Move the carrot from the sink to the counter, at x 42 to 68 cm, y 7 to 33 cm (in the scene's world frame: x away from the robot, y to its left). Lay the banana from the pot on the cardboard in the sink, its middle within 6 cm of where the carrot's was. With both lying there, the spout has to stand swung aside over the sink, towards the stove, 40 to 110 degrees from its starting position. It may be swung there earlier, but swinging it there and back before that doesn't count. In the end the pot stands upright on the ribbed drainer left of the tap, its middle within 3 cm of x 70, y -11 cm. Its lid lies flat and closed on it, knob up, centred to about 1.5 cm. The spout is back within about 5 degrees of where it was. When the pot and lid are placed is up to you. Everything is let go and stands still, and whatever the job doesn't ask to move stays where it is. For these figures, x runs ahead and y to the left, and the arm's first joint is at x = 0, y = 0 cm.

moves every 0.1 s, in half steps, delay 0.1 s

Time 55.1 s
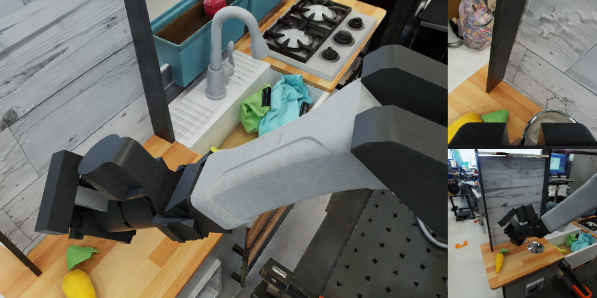C552 R450633319420556521505472596006

R501510498
R503510499
R504512500
R504512500
R504514497
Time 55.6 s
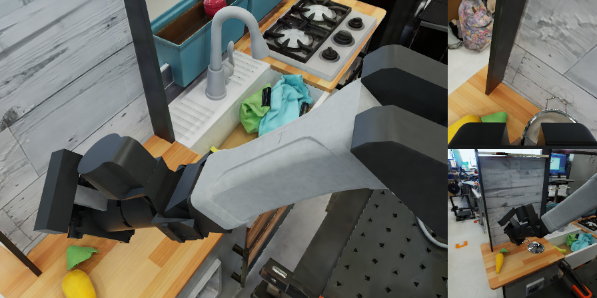C552 R449632319420556521506472596006

R518480501500500500495
R532444504501498503495
R563410510
R570354523504494509495
R529338534508494518495
R489356535511494525495
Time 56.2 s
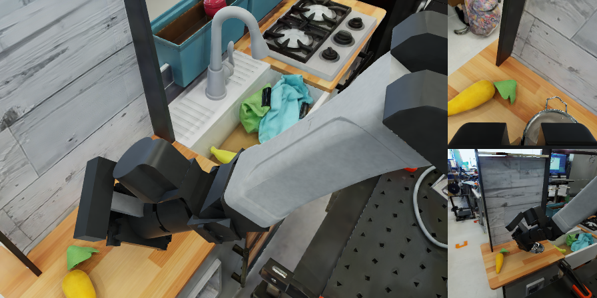C552 R464632317425563518503476597006

R494390536511492522495
R533430530507490508495
R562442532504488500495
R548438536505492503495
R541434553508492507495
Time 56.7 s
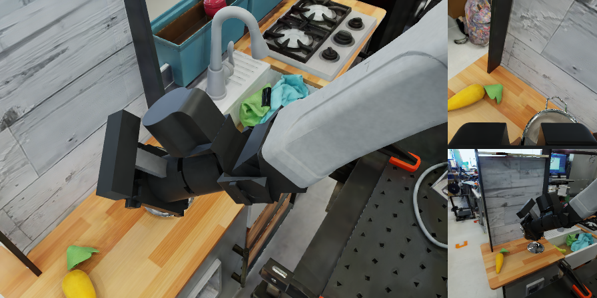C552 R471621324421559518503474597006

R540442555508490507495
R548456557506488506495
R541460550505488503495
R536464555507488504495
R533464555506488506495
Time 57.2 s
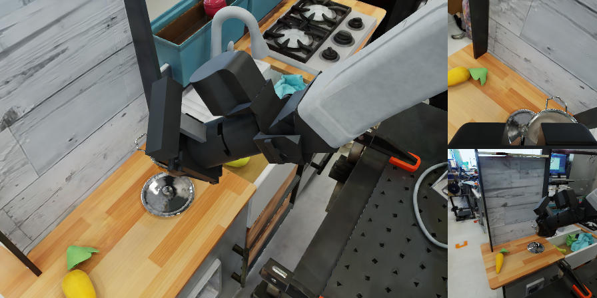C552 R480620335421559517502474597006

R537470560507486504495
R533474551505488503495
R539482554504488500495
R540490552503488499495
R544498557501486498495
